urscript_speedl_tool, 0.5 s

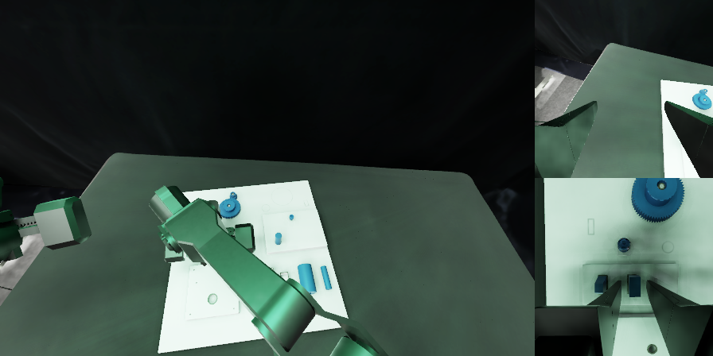R -127 529 221, -3 95 32, 99 -1 12, 29. L -354 318 176, -18 68 71, 97 0 25, 78. Camera 558, -1 78 63, 100 1 0

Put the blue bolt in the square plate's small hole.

speedl(in_tool([0.019, 0.014, -0.041, -0.01, -0.02, 0.00]), a=5) # right
rq_move(172) # right
speedl(in_tool([0.000, 0.000, 0.000, 0.00, 0.00, 0.00]), a=5) # left
rq_move(19) # left
